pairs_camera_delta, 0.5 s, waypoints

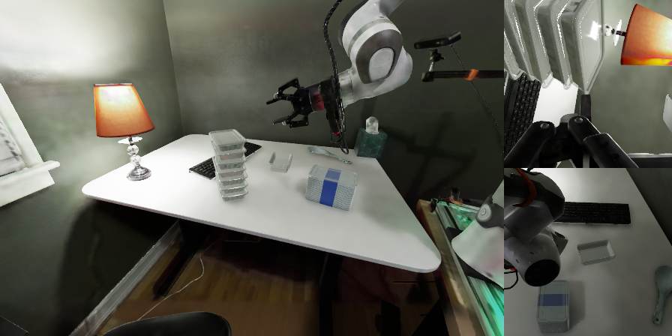R 63 -172 592, -91 22 34, -37 -81 -46, 61. Camera 414, 0 -89 -45

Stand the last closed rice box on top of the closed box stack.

position x=+1 y=-1 z=-2 rotation rx=+0.0 ry=+0.1 rz=+0.0 grip=-1
